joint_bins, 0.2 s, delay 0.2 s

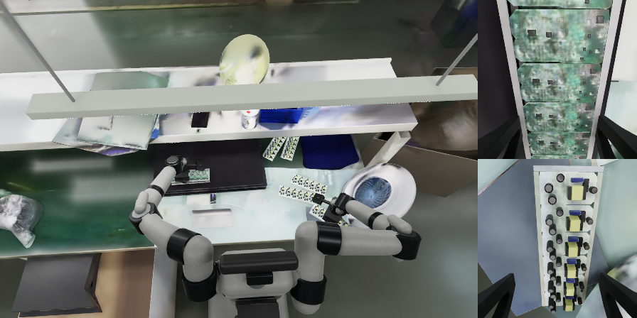R joints -35 88 -64 -114 25 40 -29, 279 -396 67, 1 -1 -100, 79 -61 2, 74. L joints -51 42 -58 -72 -14 18 -67, 516 278 94, 0 -1 -100, -100 0 0, 62. Camera -114 50 1323, 50 -3 -87, -7 -100 0

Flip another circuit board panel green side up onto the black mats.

129 125 129 132 127 128 128 211 128 128 128 128 128 128 128 228
